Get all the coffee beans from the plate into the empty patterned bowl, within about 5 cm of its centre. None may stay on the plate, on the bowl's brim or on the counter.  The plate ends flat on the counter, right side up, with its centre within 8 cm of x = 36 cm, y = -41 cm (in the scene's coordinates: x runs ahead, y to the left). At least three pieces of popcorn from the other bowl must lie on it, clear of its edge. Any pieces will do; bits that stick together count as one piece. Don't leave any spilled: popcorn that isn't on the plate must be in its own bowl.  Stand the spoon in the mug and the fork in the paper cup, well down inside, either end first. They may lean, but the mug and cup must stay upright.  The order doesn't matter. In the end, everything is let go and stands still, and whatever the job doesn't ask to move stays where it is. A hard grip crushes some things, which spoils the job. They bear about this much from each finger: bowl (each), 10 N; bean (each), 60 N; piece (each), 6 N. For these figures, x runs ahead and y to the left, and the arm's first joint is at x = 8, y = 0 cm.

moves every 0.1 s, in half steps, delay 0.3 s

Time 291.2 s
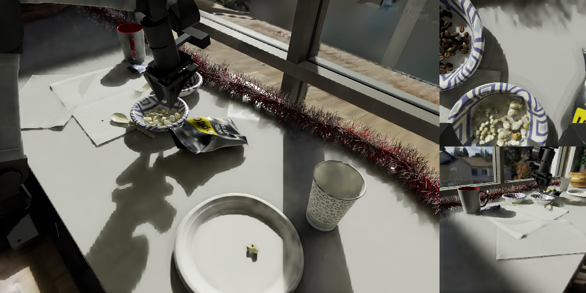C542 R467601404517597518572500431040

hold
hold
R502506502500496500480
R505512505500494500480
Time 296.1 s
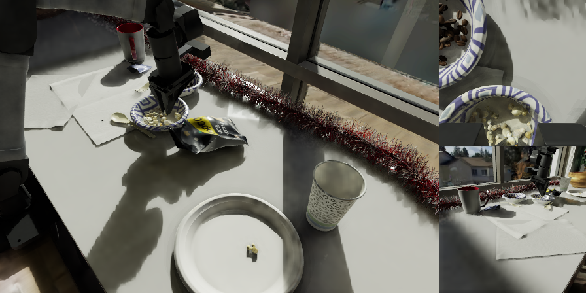C542 R466607404511598515577501437014

R513456504508502489500
R512456502509502490500
R512454502508502489500
R511460504509500490500
R507474503505500493500
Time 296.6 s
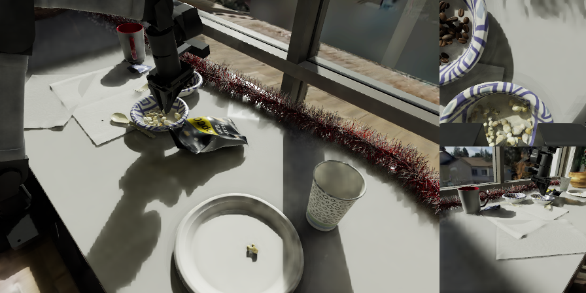C542 R465606403511598515577501437014

R502492500
R499504496
R499506496
R500506498
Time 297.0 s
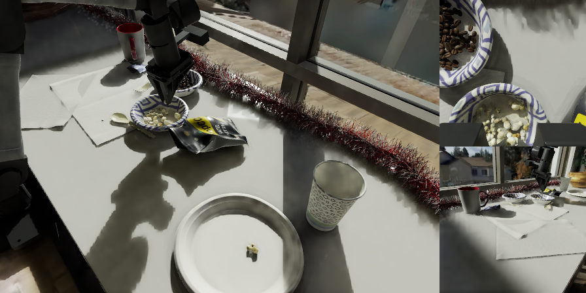C542 R467600404516597519578500437014

R502506498
R502506498
R500506498
R500506498
R500506498
R500506498
R500506500
R503498491500504502500
R507492483500506502500
R518474459500516500500
R527456443500522498500
R536448433503526495500
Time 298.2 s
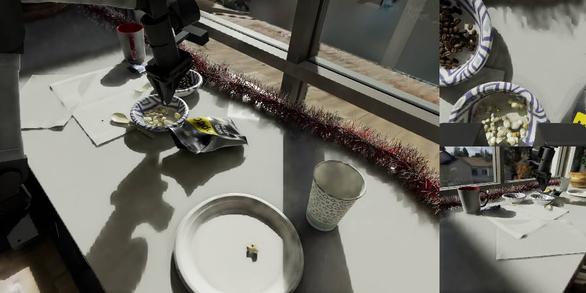C542 R467600404515597518577500437014

R542446432507528493500
R538448433507528491500
R535456431505526491500
R533464430505526491500
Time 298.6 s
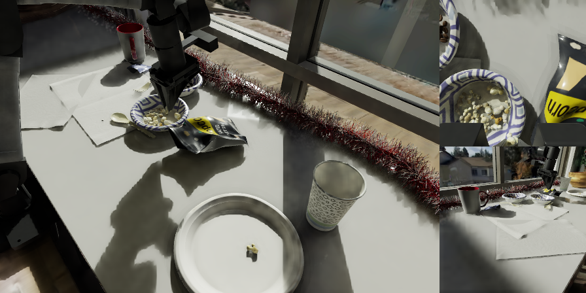C542 R470597393514598514570501428014

R534470425505526493500
R524474449503518493500
R522476450503516493500
R527476443503518491500
